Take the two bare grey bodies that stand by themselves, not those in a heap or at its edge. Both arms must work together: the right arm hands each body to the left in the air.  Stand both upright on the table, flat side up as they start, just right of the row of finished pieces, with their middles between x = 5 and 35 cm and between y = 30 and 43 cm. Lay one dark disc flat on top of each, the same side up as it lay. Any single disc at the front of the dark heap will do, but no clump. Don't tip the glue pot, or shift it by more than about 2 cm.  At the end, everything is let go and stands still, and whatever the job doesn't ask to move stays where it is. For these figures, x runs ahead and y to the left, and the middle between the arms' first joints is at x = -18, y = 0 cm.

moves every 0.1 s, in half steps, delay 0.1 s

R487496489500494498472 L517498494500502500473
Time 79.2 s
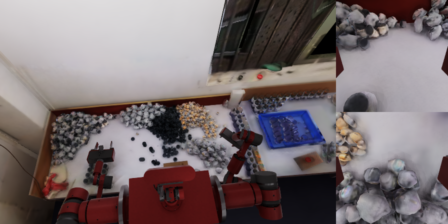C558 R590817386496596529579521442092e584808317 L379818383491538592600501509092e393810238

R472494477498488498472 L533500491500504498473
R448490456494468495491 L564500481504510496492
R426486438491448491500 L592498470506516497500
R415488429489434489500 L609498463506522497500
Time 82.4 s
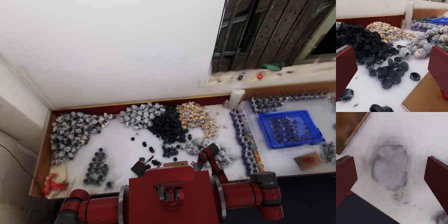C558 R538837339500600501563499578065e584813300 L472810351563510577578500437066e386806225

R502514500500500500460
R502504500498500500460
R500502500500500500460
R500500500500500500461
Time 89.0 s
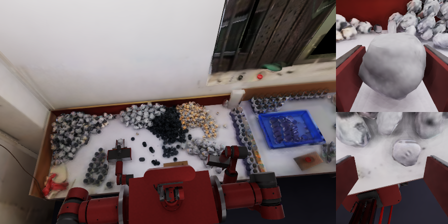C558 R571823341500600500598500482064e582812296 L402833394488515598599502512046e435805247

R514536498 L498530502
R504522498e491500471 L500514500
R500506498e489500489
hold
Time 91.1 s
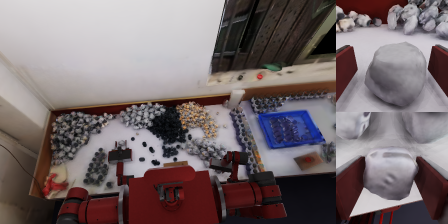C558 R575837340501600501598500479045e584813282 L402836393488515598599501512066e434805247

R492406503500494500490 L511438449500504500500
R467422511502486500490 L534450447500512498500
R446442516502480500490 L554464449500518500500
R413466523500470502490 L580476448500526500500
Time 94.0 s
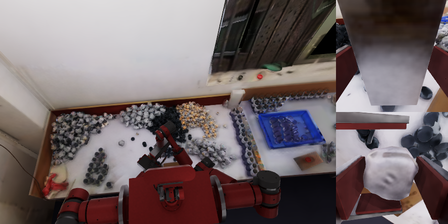C558 R479813360500600500563500578045e531784322 L481812362562510578578502438054e395811236

L500500502500500498460
L500500500500500498461
L500500500500500500461
L500500500500500500461
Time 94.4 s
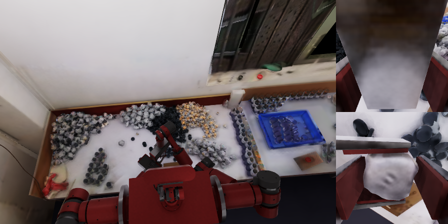C558 R480814361500600500563500578045e531784322 L481813363562510578578502437040e396811237

hold
R500498500500500500515
R500498500500500500515
R500498500500500500509
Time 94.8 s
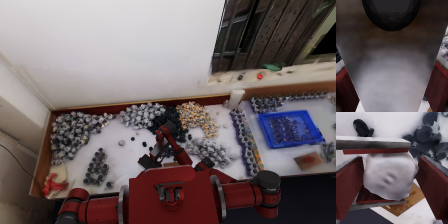C558 R480814361500600500563500578056e531784322 L481813363562510578578501437040e396811237

hold
R500478500
R500460500
R508446503 L496514500
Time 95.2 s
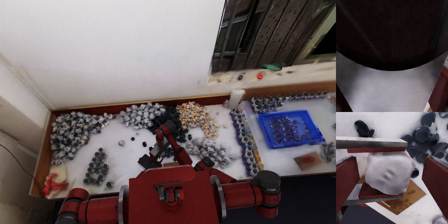C558 R479811361500600500563500578061e531783324 L481813363562510578578501437040e395811237

R518442504 L490528501
R549464511502504502504 L451528505498496500490
R577488518504510502500 L417520507498492500490
R604500525506518505500 L389512508500476502490
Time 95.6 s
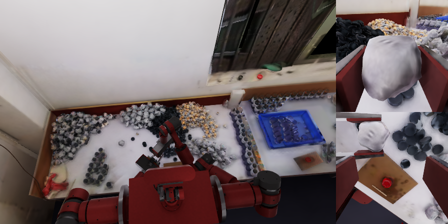C558 R487801363498600502565500576063e533782327 L474816364561510579579501439040e394810235

R624506527507524507500 L370508508498460502490
R632510528507528507500 L364508510496448500490
R632508530507530507500 L364508508496442500490
R624508527508526505500 L362508507494440499490
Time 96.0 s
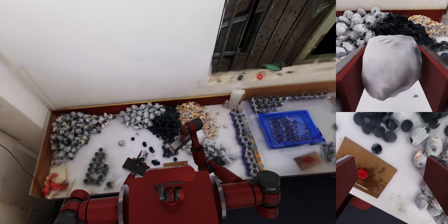C558 R512802369494600508578500563064e548791330 L447818366534511594594500466040e408803221

R616506526508522505500 L362508509494440499490
R586504519504514502500 L370510508496448500490
R559504512502508500500 L376512509498456500490
R528502505 L407534506498470500490
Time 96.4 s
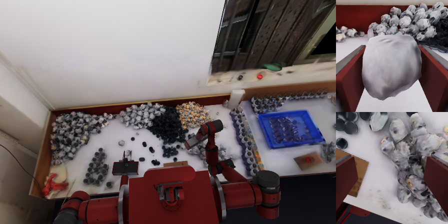C558 R534803373493599513585499552064e561797332 L418820368494515599600500506040e439793220

R508500501 L437556503498484500490
L466568502500492500490
Re491500493 L486572502
Re489500491 L494554501
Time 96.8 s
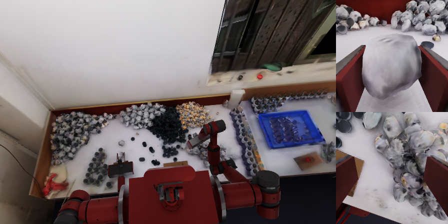C558 R536803374493599513586499551064e563797332 L406833368483516597598501517040e446792227

L498530502
L500514502500500500527
L500504500500500500527
L500500500500500500518
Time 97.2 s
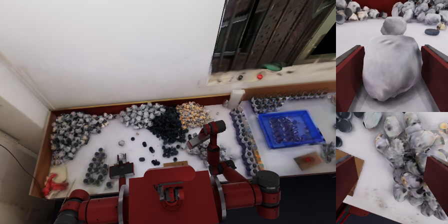C558 R536803374493599513586499551064e562797331 L406839369482515597598500518057e445794230

hold
hold
hold
L500484496
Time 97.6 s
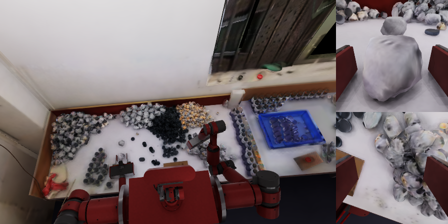C558 R536803374493599513586499551064e562797331 L406839369482515597598500518066e445794230

L501466492
L505444488493508505500
L508428485487516513500
L512442485482524518476
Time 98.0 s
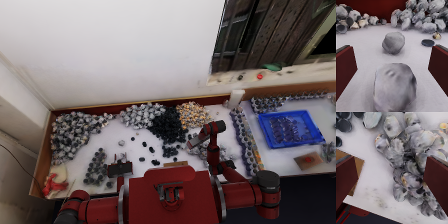C558 R536803374493599513586499551064e562797331 L406829367485518597599504514066e441794225

L521468488476530522476
L527476493473532523493
L533486495473534523500
L536490498471538527500
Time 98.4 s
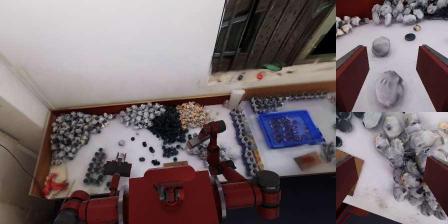C558 R536803374493599513586499551064e562797331 L411823365502536593598520490044e414800219

L538496498467542531500
L544498499462550534500
L548500499458556538500
L546498499455556542500
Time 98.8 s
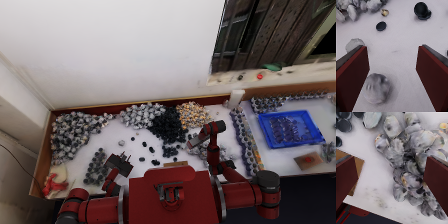C558 R536803374493599513586499551064e562797331 L420823364520563575581533451043e386810241

L544498501457556542500
L546496505458556540500
L544498505458552538500
L544502507462548534500
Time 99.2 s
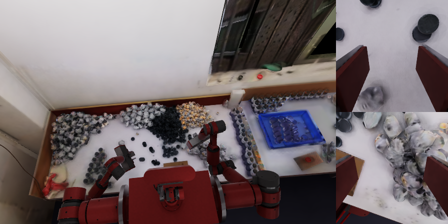C558 R536803374493599513586499551064e562797331 L430825362521590539542528414043e378810287

L540508504464546532500
L540520502467544531500
L540530504467542529500e570466578
L534532504480524518500e559484534
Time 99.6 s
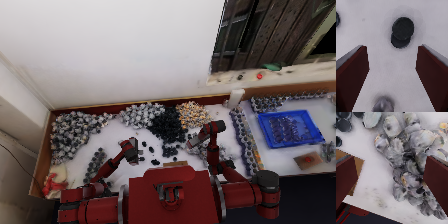C558 R536803374493599513586499551064e562797331 L439829362506600508504507400043e387802313

L528528503491508507500
L514516501
L504504502
hold
